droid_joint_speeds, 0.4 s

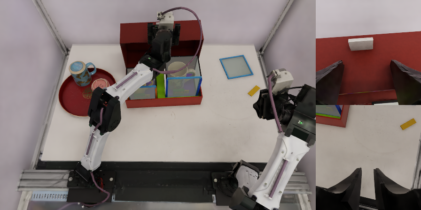R joints -31 51 75 -68 -34 -30, 210 -336 302, 80 18 -58, 23 -97 1, 22. L joints -37 127 117 11 -37 1, 574 3 306, 100 -1 -4, -1 -100 -1, 76. Camera -174 9 981, 49 2 -87, 1 -100 -1

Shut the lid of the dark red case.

[-0.01, 0.00, 0.00, 0.00, -0.01, -0.01, 0.74, -0.01, 0.01, 0.02, -0.01, -0.01, 0.01, 0.12]
